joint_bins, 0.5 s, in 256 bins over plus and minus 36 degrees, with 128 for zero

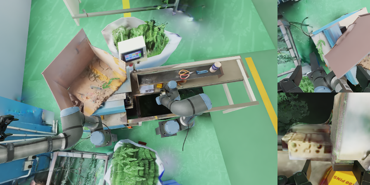R joints -80 -102 -142 -16 91 -176, 420 -384 -80, 17 5 -98, -9 100 3, 68. L joints 9 -95 -35 -146 80 36, 124 713 555, 19 -7 -98, 87 -45 20, 87. Camera -48 -25 1447, 30 -4 -95, -14 -99 0

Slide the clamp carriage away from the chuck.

114 126 131 127 130 114 196 128 128 128 128 128 128 255
